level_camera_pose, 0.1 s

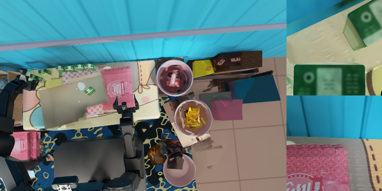R -109 1206 97, -8 34 94, 100 -3 9, 99. L -723 1310 220, 17 87 46, 94 0 -33, 71. Camera 1377, -1 100 9, 100 1 0
R473801274492534594600497509099 L319827305517587546594500467071

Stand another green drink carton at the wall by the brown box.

L320828307516587547594500467073
